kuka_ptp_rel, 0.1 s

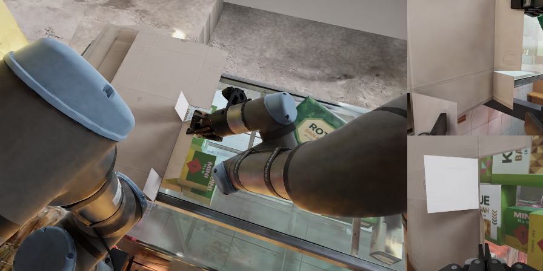R joints -43 -129 -113 10 123 55, 447 192 36, -4 75 -66, 4 -66 -75, 2. L joints -22 -80 -134 -98 72 71, 256 369 107, 5 -71 -71, 4 -70 71, 87. Camera 5 -2 811, 49 17 -86, 32 -95 0

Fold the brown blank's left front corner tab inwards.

R: GRIP(0.1)
L: PTP_REL {A1 0.33, A2 -0.41, A3 0.40, A4 -0.08, A5 0.22, A6 0.26}
L: GRIP(87.3)
